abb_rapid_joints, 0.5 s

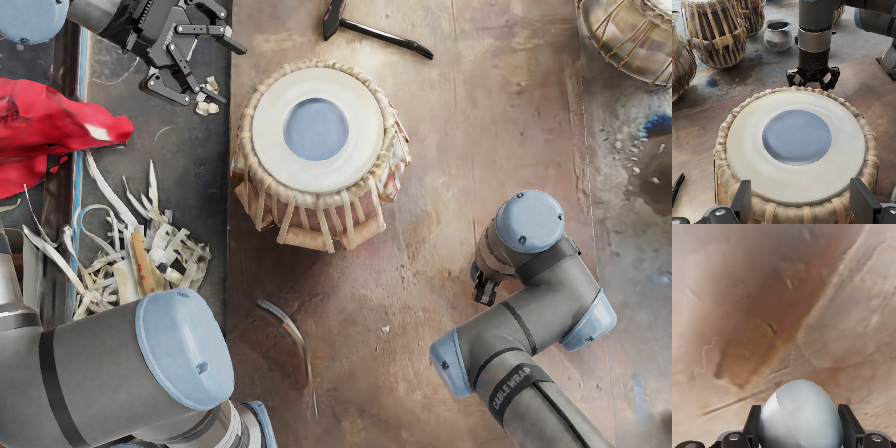R joints -50 -91 -129 -50 90 140, 401 -144 83, 1 0 -100, -98 17 -1, 55. L joints -61 -102 -74 -131 51 144, 527 250 373, -10 -78 -62, -98 18 -6, 70. Camera 95 38 1368, 26 5 -97, 17 -98 0
T_ROB_R: MoveAbsJ [-50.0,-90.9,-128.5,-50.1,89.8,139.6], vmax, fine, tool0;
T_ROB_R: g_MoveTo 54.9;
T_ROB_L: MoveAbsJ [-60.8,-102.1,-73.6,-131.2,51.0,144.0], vmax, fine, tool0;
T_ROB_L: g_MoveTo 69.6;

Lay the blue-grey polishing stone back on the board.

T_ROB_R: MoveAbsJ [-50.5,-99.1,-133.9,-36.7,89.9,139.2], vmax, fine, tool0;
T_ROB_R: g_MoveTo 14.8;
T_ROB_L: MoveAbsJ [-60.8,-102.1,-73.6,-131.2,50.9,144.0], vmax, fine, tool0;
T_ROB_L: g_MoveTo 69.9;
